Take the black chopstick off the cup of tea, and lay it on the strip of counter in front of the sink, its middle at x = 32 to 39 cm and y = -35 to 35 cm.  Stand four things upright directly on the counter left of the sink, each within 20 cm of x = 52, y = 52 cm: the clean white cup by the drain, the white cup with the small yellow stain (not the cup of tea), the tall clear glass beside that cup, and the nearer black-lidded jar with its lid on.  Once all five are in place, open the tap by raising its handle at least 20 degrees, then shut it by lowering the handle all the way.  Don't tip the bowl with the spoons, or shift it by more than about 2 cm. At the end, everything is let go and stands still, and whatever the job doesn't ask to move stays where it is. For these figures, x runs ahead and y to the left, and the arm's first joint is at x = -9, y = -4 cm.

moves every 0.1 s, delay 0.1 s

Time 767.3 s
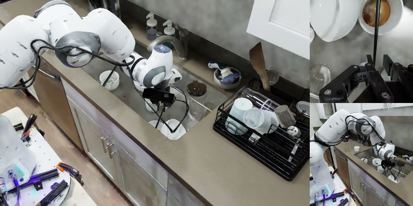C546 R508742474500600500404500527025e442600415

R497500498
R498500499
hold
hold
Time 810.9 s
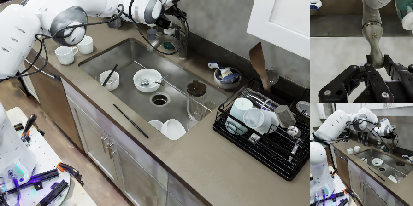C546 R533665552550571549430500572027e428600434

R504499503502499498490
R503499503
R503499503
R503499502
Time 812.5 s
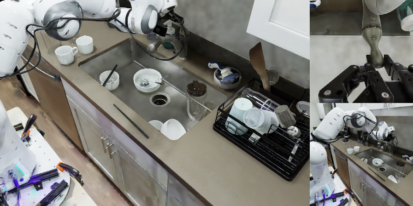C546 R530666549554564554429500570027e425595433

R469531470494502506490
R469531471494502506490
R470531472494502506490
R470532472494502506490
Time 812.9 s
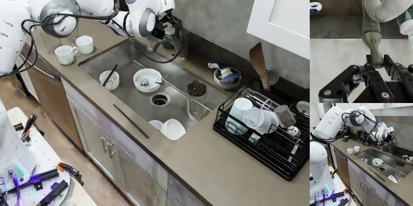C546 R528668547555564554429501570027e424593433

R471531473494501506490
R472530474494501507490
R473528475494501507490
R475527477494502507490
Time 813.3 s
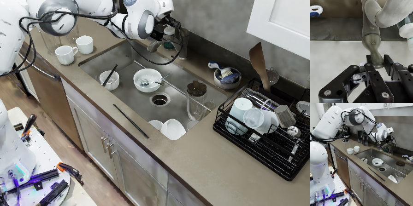C546 R527669545555564554429501570027e423592433

R475526477494502506490
R476526478494502506490
R476526478494502506490
R476525478494501506490
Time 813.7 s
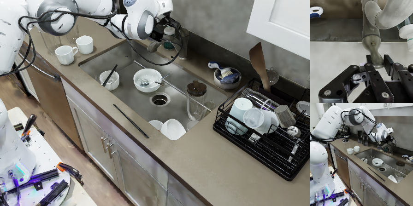C546 R526670545555564554429501571027e423592433

R476525478494501506490
R476525478494501506490
R481519483494501506490
R486513488494501506490
R488511490494501506530
R490509491494501506530
R492506493495501506529
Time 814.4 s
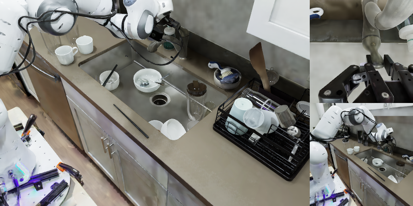C546 R526669546554565554429500571036e423592433

R496506492495501505520
R492501485494501505540
R487496478494501504534
R476483468494501504532
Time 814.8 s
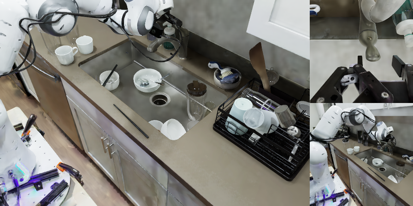C546 R526665547554564555429499571063e422590432

R466472459493501504525
R459468453493501505516
R455469449492501506507
R457481451492501506500
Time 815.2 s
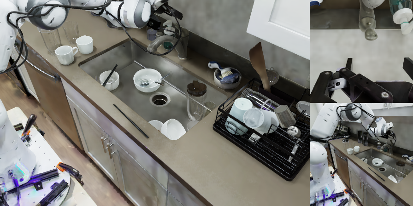C546 R522651544555563555429499571088e418582427

R461492454492501506500
R468506461492501506500
R475516468492501505500
R480521473493501505500
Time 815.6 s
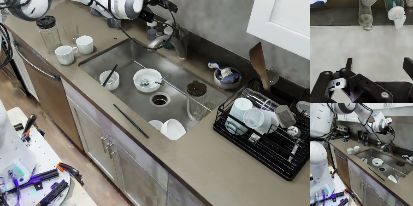C546 R517643538554564554430499571088e413574421

R484522476493501505500
R485521477494501505500
R486519478494501504500
R487517480494501504500
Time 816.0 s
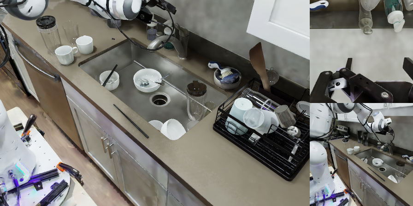C546 R515645536553566553429500571088e412572420

R489515484496501503500
R491512489497501503500
R495509495
R498506499
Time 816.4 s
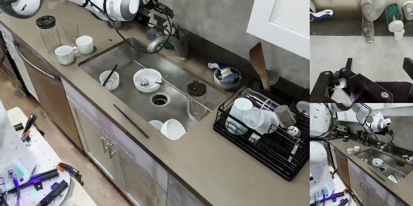C546 R512648532552570550430501571088e410570418

R501502502
R502500502
R503500503
R503500503
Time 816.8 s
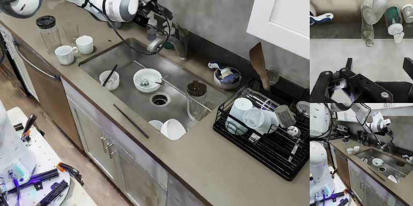C546 R512649531552570550430501571088e410570418

R503499503
R503499503
R503499503
R503499503
R503500502
R503501502
R502501502
R502502502
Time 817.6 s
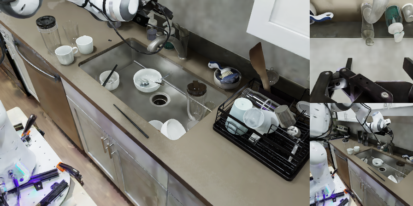C546 R512648531552570550430501572088e410570418

R501502502
R501501501
hold
hold
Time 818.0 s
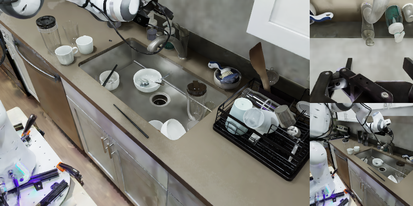C546 R513649532552570550430501572088e411570418

hold
hold
hold
hold
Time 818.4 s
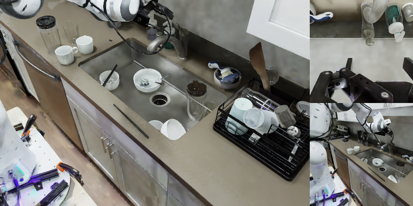C546 R513649532552570550430501572088e411570418

hold
hold
hold
hold
